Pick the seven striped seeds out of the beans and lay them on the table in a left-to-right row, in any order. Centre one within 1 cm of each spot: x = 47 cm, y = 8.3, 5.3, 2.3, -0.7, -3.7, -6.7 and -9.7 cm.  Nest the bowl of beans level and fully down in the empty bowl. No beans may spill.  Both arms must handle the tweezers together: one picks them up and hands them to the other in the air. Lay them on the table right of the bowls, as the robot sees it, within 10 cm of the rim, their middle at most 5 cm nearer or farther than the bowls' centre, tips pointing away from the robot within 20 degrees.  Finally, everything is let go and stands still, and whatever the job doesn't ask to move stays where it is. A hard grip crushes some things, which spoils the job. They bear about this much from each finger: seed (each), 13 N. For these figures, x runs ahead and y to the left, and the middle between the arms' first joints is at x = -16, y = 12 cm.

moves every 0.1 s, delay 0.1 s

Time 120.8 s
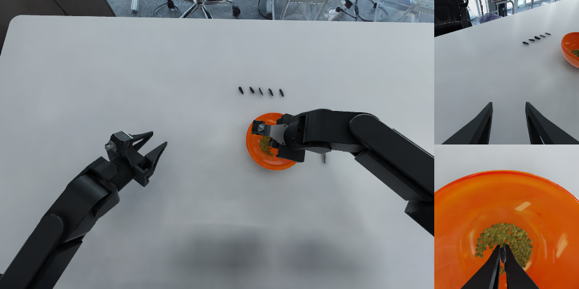C578 R538634280474596506519499598006e606561230 L467614279552547572581500442039e395590183

R505473500
R505463500
R501468504503499502500
R496481505502499502500
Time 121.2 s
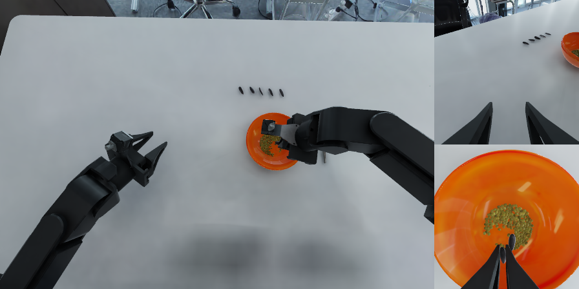C578 R542627279475597505520500598006e610559229 L467614279552547572581500442039e395590183

R492493501
R492494501
R493495501
R493495501
R495495501
R495495501
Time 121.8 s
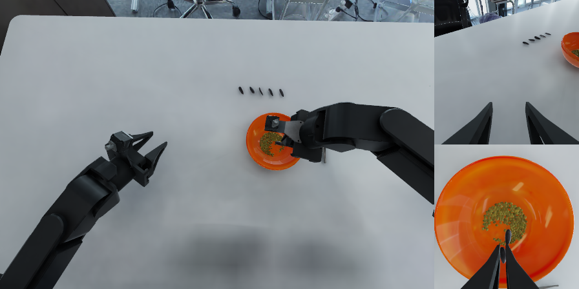C578 R543625279475597505520500598006e611557228 L467614279552547572581500442039e395590183

R495496501
R496498500
R497499500
R498499500
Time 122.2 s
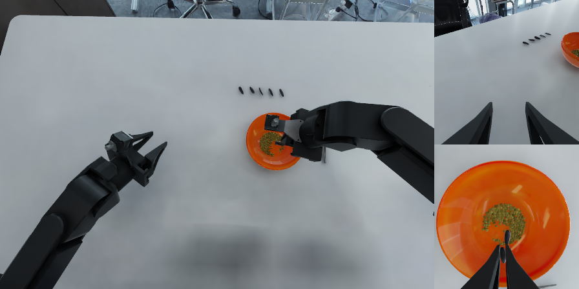C578 R542624279474596506520499598006e611557229 L467614279552547572581500442039e395590183

hold
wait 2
R502487509500509500500
R505474518500519500500
R512478539502523500500
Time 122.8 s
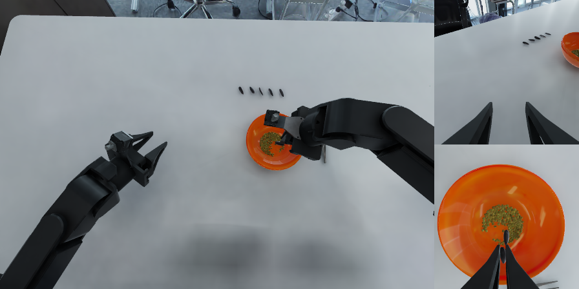C578 R542620283475597508533501594006e610556230 L467614279552547572581500442039e395590183

R519490554501525500500
R526503563499529499500
R528506565498530499500
R529508561498530499500
